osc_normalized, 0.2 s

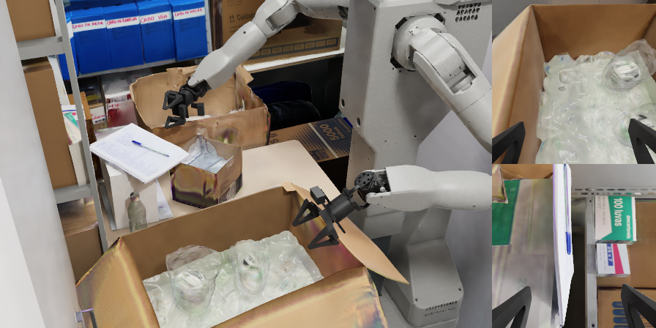R 677 -325 267, 65 75 -6, 5 3 100, 77. L 436 405 301, 86 8 -50, 9 -100 1, 89. Camera 905 1509 1391, -22 -78 -59, -96 27 0

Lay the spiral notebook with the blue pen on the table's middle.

[0.023, 0.036, -0.019, -0.006, -0.006, 0.004, -0.73, 0.000, 0.000, 0.000, 0.000, 0.000, 0.000, -0.98]
